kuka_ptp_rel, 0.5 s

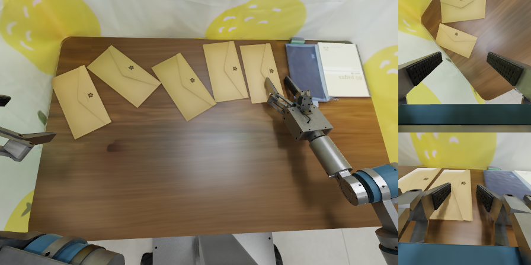R joints 95 -89 -103 -84 -15 22 21, 575 -184 16, 92 10 -38, 9 -99 -5, 57. L joints 45 108 -90 -114 24 139 53, 416 400 174, 32 -1 -95, -64 -74 -21, 93. Camera 283 108 529, 25 -7 -96, -6 -100 6

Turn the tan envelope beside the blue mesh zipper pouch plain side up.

R: PTP_REL {A1 -0.58, A2 -0.69, A3 0.65, A4 -0.44, A5 -1.37, A6 -0.36, A7 -0.08}
R: GRIP(32.5)
